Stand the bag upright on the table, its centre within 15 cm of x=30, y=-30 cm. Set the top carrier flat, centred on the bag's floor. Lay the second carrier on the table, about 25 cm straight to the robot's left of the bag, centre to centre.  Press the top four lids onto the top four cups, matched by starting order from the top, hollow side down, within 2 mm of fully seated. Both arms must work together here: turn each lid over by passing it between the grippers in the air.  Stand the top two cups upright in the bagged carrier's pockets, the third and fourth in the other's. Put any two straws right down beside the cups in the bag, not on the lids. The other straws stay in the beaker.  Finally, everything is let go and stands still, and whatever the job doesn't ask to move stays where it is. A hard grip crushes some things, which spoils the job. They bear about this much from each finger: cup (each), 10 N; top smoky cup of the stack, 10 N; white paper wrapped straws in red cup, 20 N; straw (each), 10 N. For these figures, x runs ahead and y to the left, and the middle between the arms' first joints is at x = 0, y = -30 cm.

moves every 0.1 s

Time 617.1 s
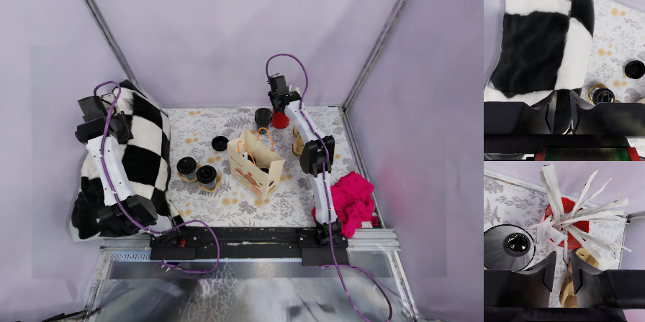C560 R546696442513566574593467513023 L388663376478570567595500531024

R502496500500500500495
R501495502501500500494
R501495502501500500494
R501495502501500501495
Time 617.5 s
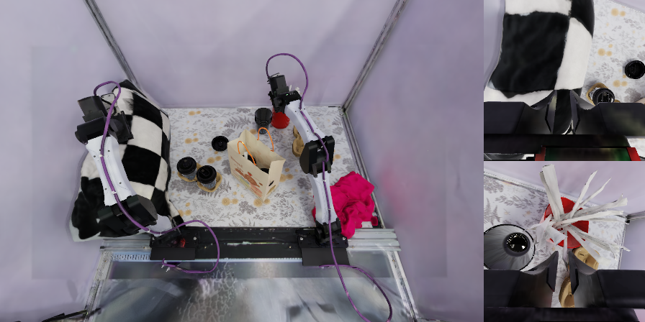C560 R546696442513566574593467513016 L388663376478570567595500531024

R501497501500500500494
R501499500500500500495
R500500500500500500495
R499502499500500500495
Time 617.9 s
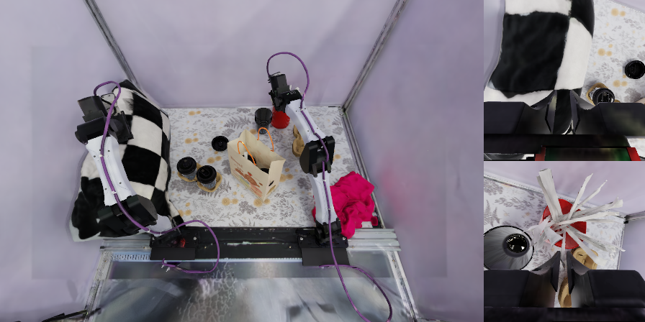C560 R546695443513565575593467512010 L388663376478570567595500531024

R499502499
R499502499
R499502499
R499502499
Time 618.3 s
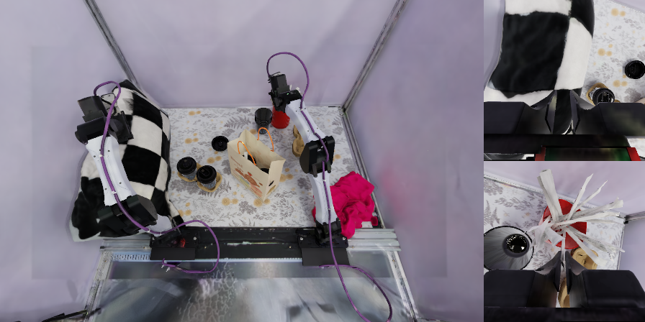C560 R546695443514565575593467512005 L388663376478570567595500531024

R499502499
R499501498
R499500497
R500500497
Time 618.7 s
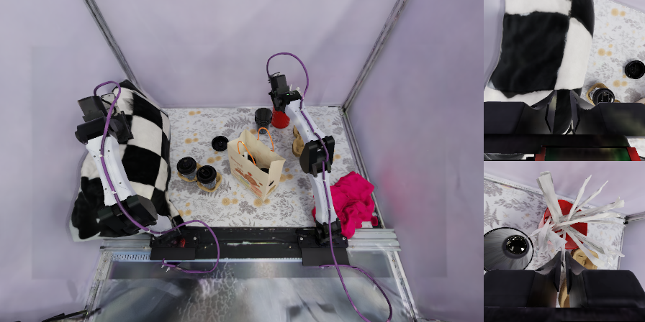C560 R546695443514565575593466512005 L388663376478570567595500531024

R500500497
R500500497
R500500497
R500500497
R500499497
R500496497
R500493497
R500489496
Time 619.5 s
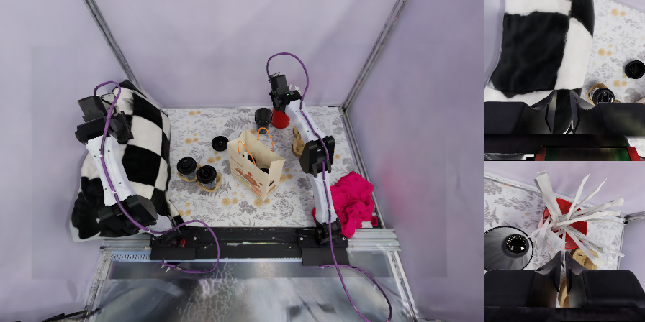C560 R547695442514566574593466512005 L388663376478570567595500531024

R499484497
R498483500
R497484504503500502500
R497494506
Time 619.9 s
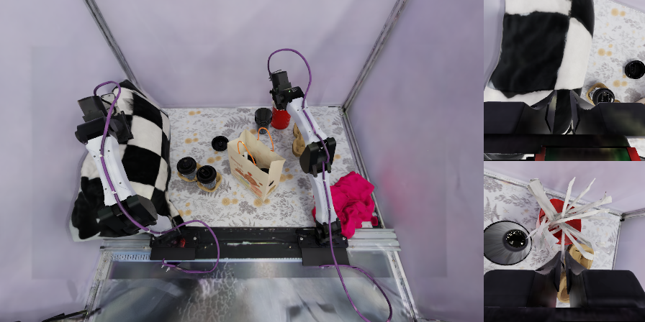C560 R548691440514567573593466513005 L388663376478570567595500531024

R498499507
R496498509503500502500
R496497510503500502500
R495498510503500502500
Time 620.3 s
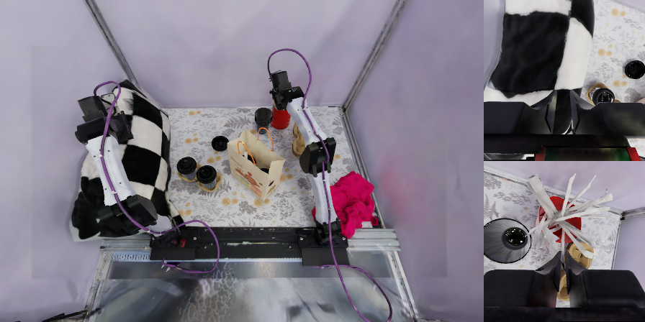C560 R548691440515567573593466513005 L388663376478570567595500531024

R496498510503500502500
R496500508503500502500
R497500505
R497497504
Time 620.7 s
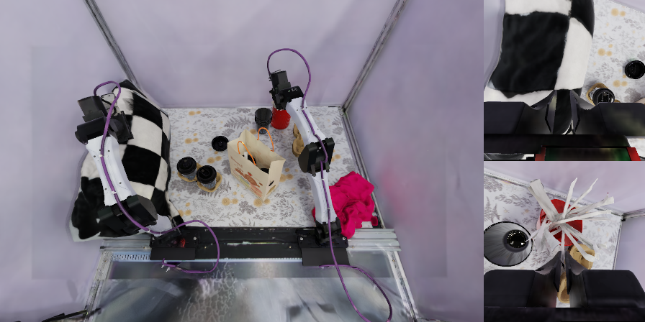C560 R547691441514567573593466513005 L388663376478570567595500531024

R498497504
R499497504
R499498503
hold
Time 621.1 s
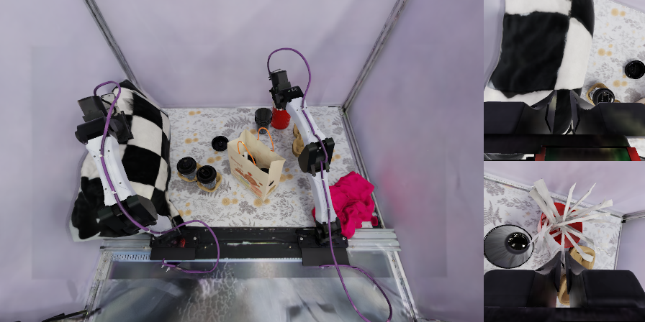C560 R547691442513566574594467512005 L388663376478570567595500531024

hold
hold
hold
hold
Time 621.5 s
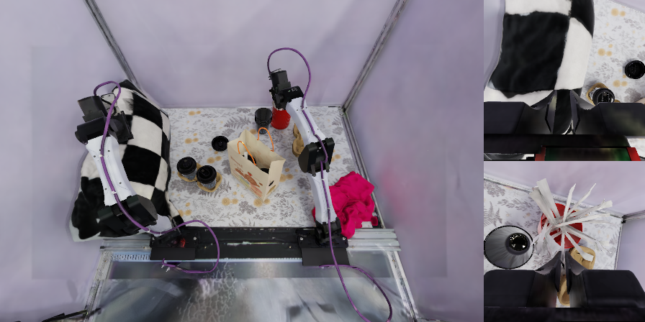C560 R547690442513565574594467512005 L388663376478570567595500531024

hold
R500498499
R500496498
R499489497502500500500
R499483496504500500500
R498476494506500501500
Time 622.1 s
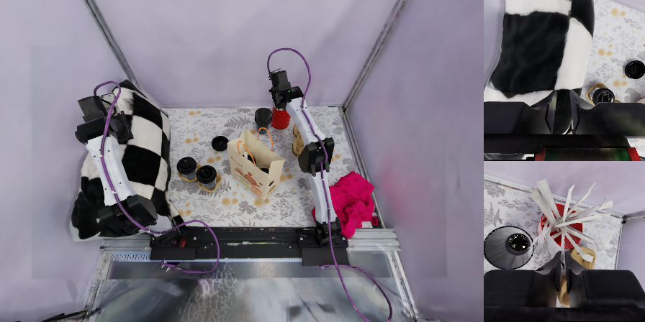C560 R546692442513566574594467512005 L388663376478570567595500531024

R498468492507500501500
R496452489510500502500
R494439489513500502500
R494436486513501502500
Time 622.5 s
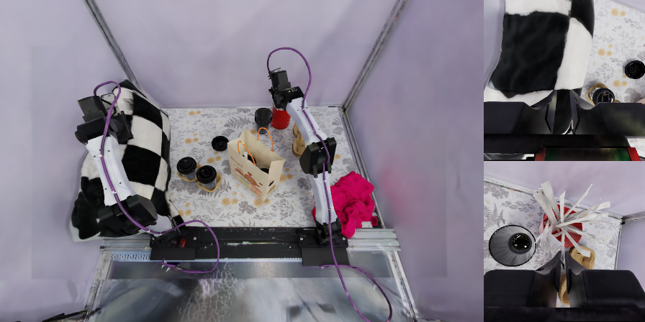C560 R545687441512563577594468512005 L388663376478570567595500531024

R495438485513501502500
R495441484512502502500
R496441482512502502500
R495440481513502502500
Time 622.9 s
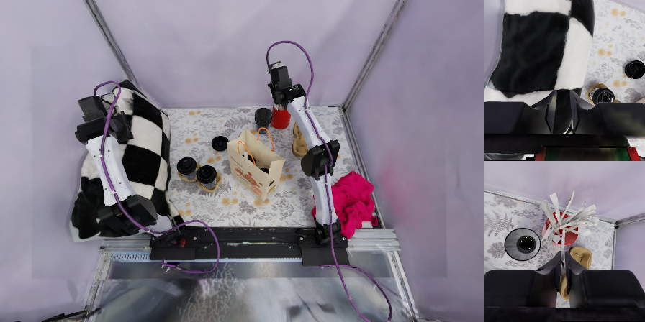C560 R543676438511557581594468510005 L388663376478570567595500531024

R495437479513502502500
R495436478514502502500
R495437478514502503500
R495435477515502503500
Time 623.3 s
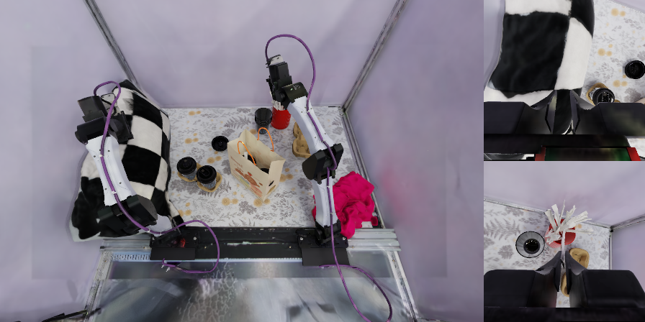C560 R539664434509550586595469507005 L388663376478570567595500531024

R494433475516502504500
R491433465514500504500
R487434457512497505500
R481442437506491506500
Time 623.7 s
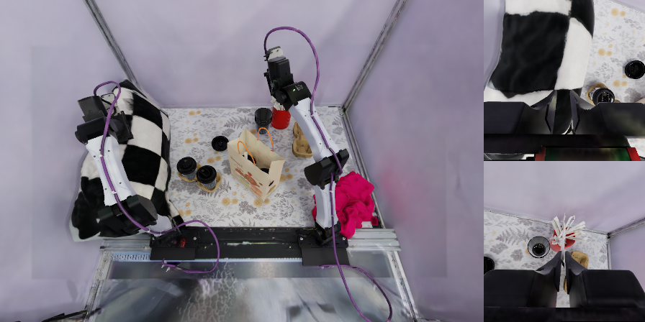C560 R534648427505540592596472507005 L388663376478570567595500531024

R477450422500485507500
R475460410496479508500
R472465405494475508500
R471474403494472508500
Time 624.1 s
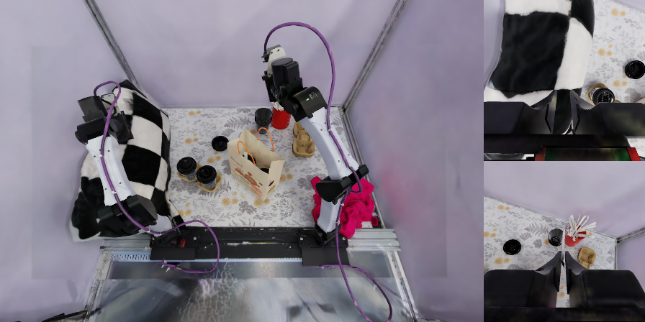C560 R526635406487538592595479522005 L388663376478570567595500531024

R469478404494470508500
R471486403493469507500
R473487403493468507500
R481496409491471505500
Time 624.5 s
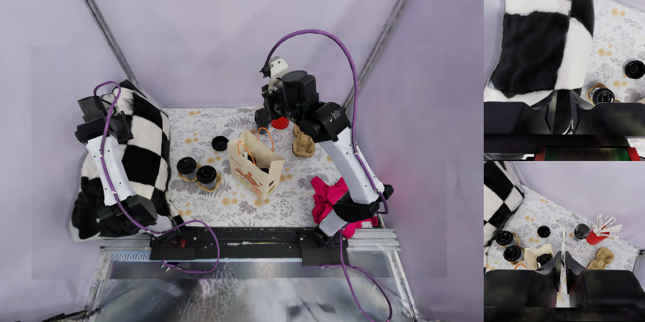C560 R515626375454537581584490553005 L388663376478570567595500531024

R488503415490474503500
R495509435490481501500
R499514452490486498500
R501514472492492497500
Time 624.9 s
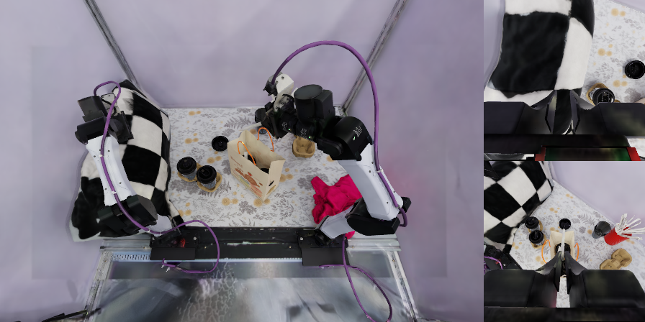C560 R513624358439538569574496567005 L388663376478570567595500531024

R501513484494495497500
R502511490495497497500
R502508491497498497500
R503505492497498498500
